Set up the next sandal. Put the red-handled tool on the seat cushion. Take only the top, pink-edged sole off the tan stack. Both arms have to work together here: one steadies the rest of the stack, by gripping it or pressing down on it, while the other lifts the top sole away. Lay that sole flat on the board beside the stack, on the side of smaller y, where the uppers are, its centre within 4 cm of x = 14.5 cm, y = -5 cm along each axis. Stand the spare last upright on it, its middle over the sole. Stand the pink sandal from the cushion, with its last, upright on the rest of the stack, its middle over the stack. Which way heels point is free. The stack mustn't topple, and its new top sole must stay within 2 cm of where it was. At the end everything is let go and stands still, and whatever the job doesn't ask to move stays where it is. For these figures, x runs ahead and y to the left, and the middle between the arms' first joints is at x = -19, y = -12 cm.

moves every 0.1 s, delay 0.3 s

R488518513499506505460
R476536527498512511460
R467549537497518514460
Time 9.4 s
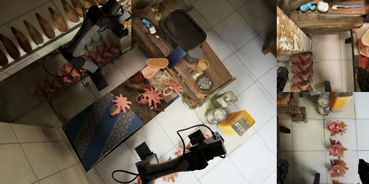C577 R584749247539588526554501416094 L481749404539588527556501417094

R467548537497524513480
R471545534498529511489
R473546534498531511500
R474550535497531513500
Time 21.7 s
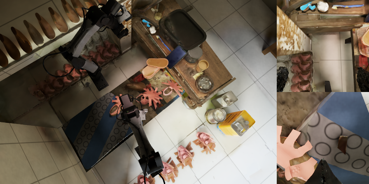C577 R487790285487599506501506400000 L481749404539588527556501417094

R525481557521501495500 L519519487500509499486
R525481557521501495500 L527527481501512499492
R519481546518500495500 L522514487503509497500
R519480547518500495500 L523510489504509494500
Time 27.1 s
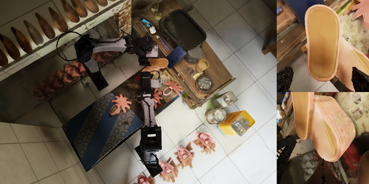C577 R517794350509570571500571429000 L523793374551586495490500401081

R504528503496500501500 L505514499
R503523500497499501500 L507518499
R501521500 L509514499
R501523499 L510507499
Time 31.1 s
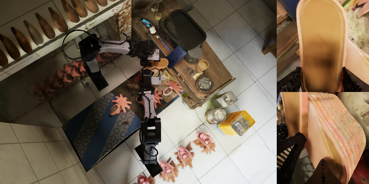C577 R519803357509568572499573431000 L526803373551586496490501401055

R500504497 L500461500
R500504497 L501450500
R500504497 L498460499
R500504497 L494474498
R500504497 L491487497
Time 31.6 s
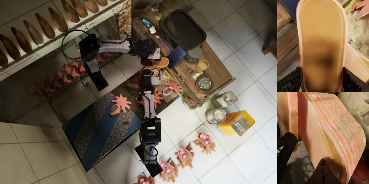C577 R519803357509568572499573431000 L527798374551586496490501401055

R500504497 L493491498
R500504497 L496490498
R500504497 L498489499
R500504497 L501489500
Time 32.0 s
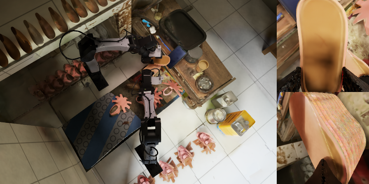C577 R519803357509568572499573431000 L527792374550587496490501401055

R500504497 L502492500
R500504497 L502497500
R500504497
R500504497
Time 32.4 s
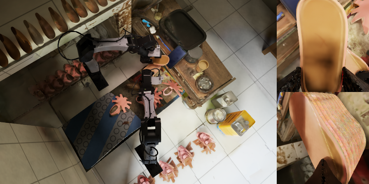C577 R519803357509568572499573431000 L526790374551586496490501401055

R500504497
R500489497
R500474497
R500459497
R500460499
R501451491503500500500
R502440485507500500500
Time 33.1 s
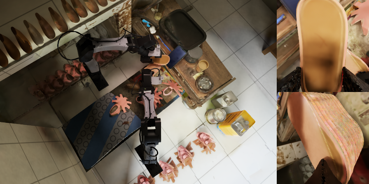C577 R519803356509571570499570428000 L526789374551586496490501401055

R502433483509500500500
R507434477510500500500 L503502494499495500490
R513438475511501499500 L505503489500490500490
R518446470510501499500 L507503485500485500490
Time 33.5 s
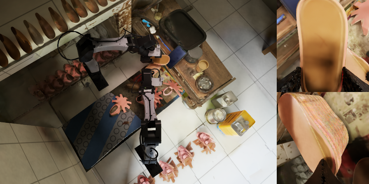C577 R519802350509578562500562421000 L526789374551586496490501401055

R514451482511501499500 L506503491501487500490
R513452483512500500500 L506504495501484499490
R513453481512500499500 L507504497501482499490
R516454473511500499500 L508505492502481499490
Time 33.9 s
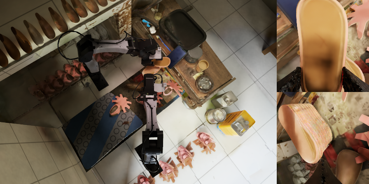C577 R522797338510581558500558419000 L527789368550586498496500400055

R513452483513500499500 L507506495502484499490
R513452483513500499500 L508506496502483500490
R514456480512499499500 L509507497502481500490
R517459472511500499500 L511508494502480500490
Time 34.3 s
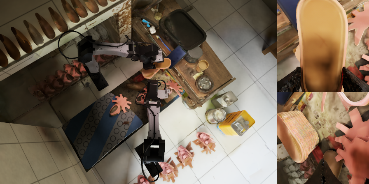C577 R527795327511583555499555417000 L529789364550586504509500400055

R514459481512500499500 L511508496502483500490
R513458482512499498500 L511508498502482501490
R513461480511499498500 L510508497503481501490
R516463472510499497500 L510508494503480501490
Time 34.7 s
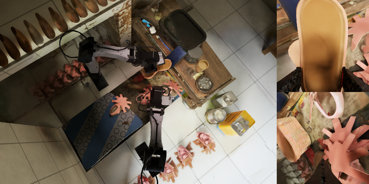C577 R531793317511584553498553415000 L530790360550586511523500403055

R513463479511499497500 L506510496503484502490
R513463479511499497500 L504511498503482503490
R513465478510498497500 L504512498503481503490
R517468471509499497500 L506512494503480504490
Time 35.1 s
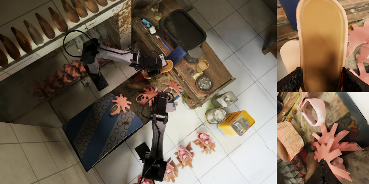C577 R536791306512585551498551414000 L533790355549585518536498407055

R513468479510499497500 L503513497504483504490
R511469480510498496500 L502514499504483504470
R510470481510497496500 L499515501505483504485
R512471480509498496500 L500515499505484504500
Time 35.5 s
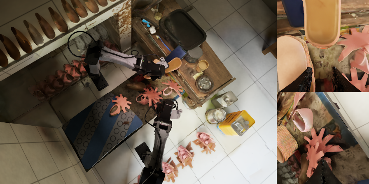C577 R541788296513586549497549413000 L536790351547585524550497413022

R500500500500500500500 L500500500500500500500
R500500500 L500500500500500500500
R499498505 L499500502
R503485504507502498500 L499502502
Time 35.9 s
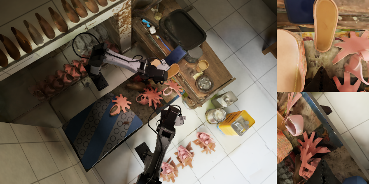C577 R544787287513588546496547412000 L538791348543585529560497420000

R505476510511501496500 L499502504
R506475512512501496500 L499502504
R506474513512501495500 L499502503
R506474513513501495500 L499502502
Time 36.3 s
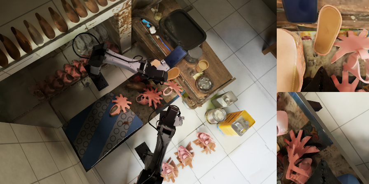C577 R542793284508592538496538408000 L538791347544585528559496419000

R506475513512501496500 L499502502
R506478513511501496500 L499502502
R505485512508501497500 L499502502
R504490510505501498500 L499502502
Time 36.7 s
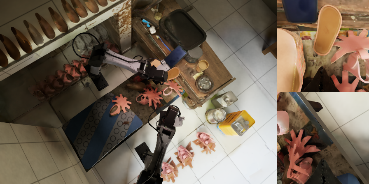C577 R542792284509591540496540408000 L538791347544585528559496419000

R502494506503501499500 L500501502
R501496503
hold
hold
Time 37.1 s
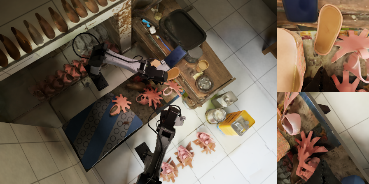C577 R544788287512588546497547412000 L537791347544586528559496419000

hold
L512508506501504507540
L523516511501509514540
L533524514501512520540
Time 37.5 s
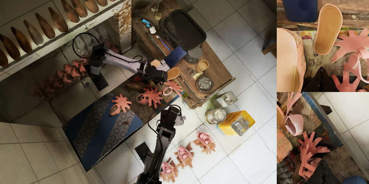C577 R544787287512588547496548412000 L537792347544586528559496419000

L530533512501515525540
L512530504500513523532
L503530500499513521513
L499528499498511519500
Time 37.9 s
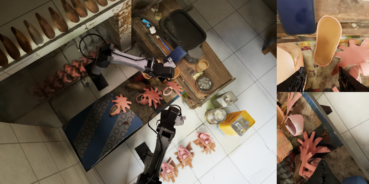C577 R544787287512587547496548412000 L547793352539588528555502417056

L503529500498509517500
L500526500498506514500
L496526499498505513500
L494523497498504511500
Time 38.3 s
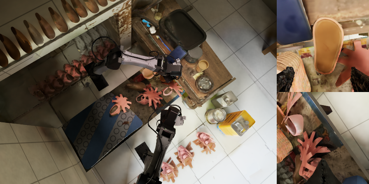C577 R544787287512587547496548412000 L553799355529592527545511412078

L497522497497504509500
L497523498497503509500
L499523498497502509500
L499522497497502508500
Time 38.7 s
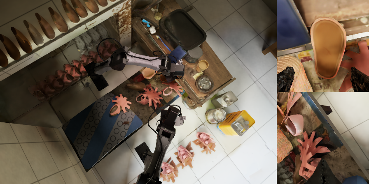C577 R544787287512587547496548412000 L554803356524593526541515410078

L498522497497502508500
L496521496497502508500
L496518496497501507500
L496516496497501507500
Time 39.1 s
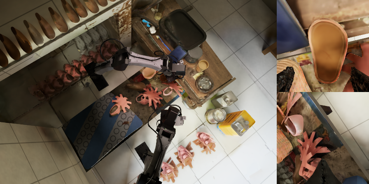C577 R544787287512587547496548412000 L556806356523594526539515409078

L495514496497501506500
L495514496497501506500
L495514496497501506500
L494514496497500507500
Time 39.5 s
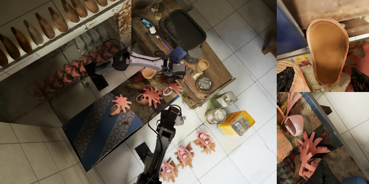C577 R544787287513587547496548412000 L556807357522594526538516409078

L495513496498500506500
L496508497499500504500
L496503498
hold
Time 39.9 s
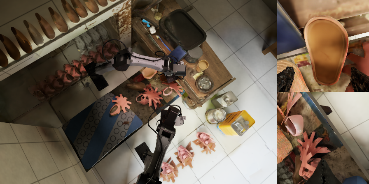C577 R544787287513587547496548412000 L556809356519595524537516409078

hold
hold
hold
L501507498497499502500
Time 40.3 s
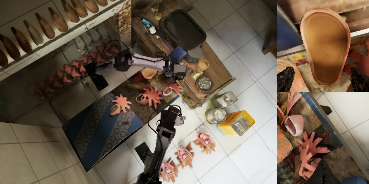C577 R544787287513587547496548412000 L555811356516596524536516408078

L501515497494498505500
L501518497493498506500
L499521499495498506500
L496519501496498505500
L497515501497498503500
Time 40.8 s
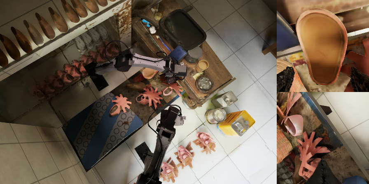C577 R544787287513588547496547412000 L556812355515597521536514408078

L499510500
L500511501
L500514501
L500516502
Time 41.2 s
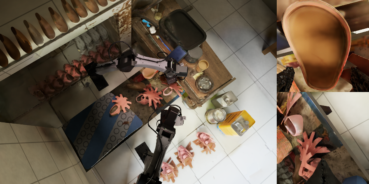C577 R544787287513588547496547412000 L555817355511598517536513408078

L500517502
L499516502
L499515502
L499513502
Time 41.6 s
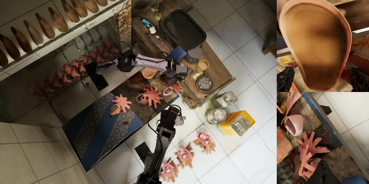C577 R544787287513588547496547412000 L555818354510598517536512408078

L499513502
L499512502
L499512502
L499510502
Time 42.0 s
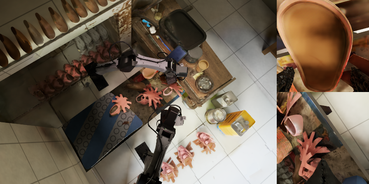C577 R544787287513588547496547412000 L555818354510598517536512408078

L500507501
L501503500
L501500500
hold
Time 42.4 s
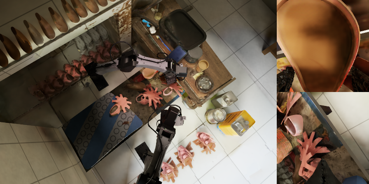C577 R544787287513588547496547412000 L554821355509598517537513408078

hold
hold
L499499500500500500460
L499499500500500500460
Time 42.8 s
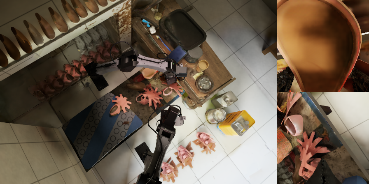C577 R544787287513588547496547412000 L555822355509598517538512408078

L499499500500500500460
L499499500500500500460
L499499500500500500460
hold
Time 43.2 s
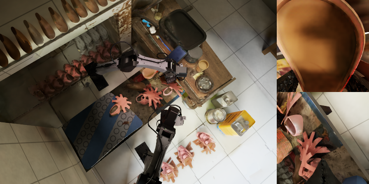C577 R544787287513588547496547412000 L555822355509598517538512408062

L498488499
L498477498
L497463496501500498490
L496450494501500497490
L494445491502498496490
L492440490502496495490
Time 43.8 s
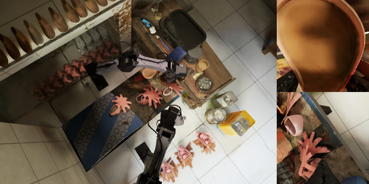C577 R544787287513588547496547412000 L554821355508598517538512408062

L489444486502489495490
L485450484503483497490
L482459484503479498490
L480466486504478500490
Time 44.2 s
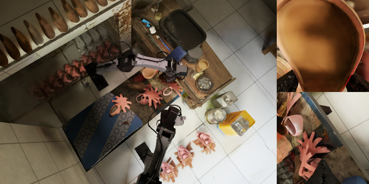C577 R544787287513588547496547412000 L552815354506598517541513410062

L481471491504481500490
L484472494504484499490
L486476496505487498490
L487476496505490498490
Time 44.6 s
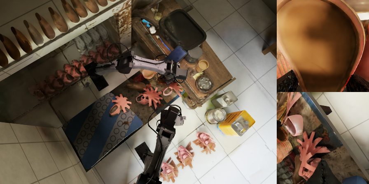C577 R544787287513588547496547412000 L548810349501598518557514419062

L487477495505492498490
L486477495504493498490
L485477496504493498490
L487475497504494498490
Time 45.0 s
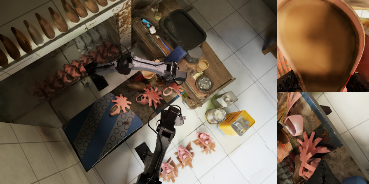C577 R544787287513588547496547412000 L545810347497598519567515428062

L491474498504496497490
L493475499504499497490
L494475500504500497490
L494475501504501497490
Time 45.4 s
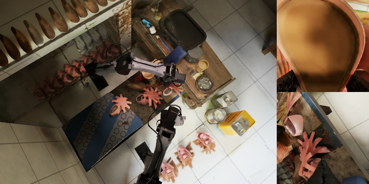C577 R544787287513588547496547412000 L542811346495598519572517433062

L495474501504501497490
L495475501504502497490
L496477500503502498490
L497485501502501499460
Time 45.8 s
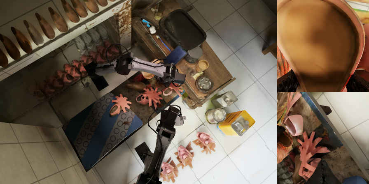C577 R544787287513588547496547412000 L542810345495598519574517435062

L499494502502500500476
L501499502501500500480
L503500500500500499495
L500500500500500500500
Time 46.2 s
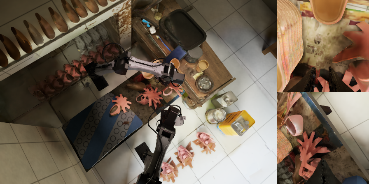C577 R544787287513588547496547412000 L540804345497597522573517434013

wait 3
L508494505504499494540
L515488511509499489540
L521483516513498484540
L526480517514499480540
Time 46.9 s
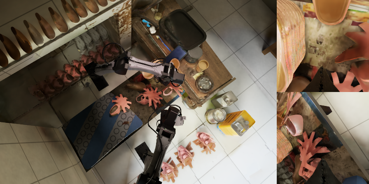C577 R544787287513588547496547412000 L540804346497597524573519434007

L527483519515498478540
L529487520516498478523
L531493521516498477506
L532496521516498477500
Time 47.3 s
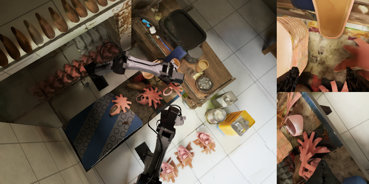C577 R544787287513588547496547412000 L544799350508594534576517437073

L531499521515498477500
L530499519514499478500
L528497516512499479500
L524495512508500483500
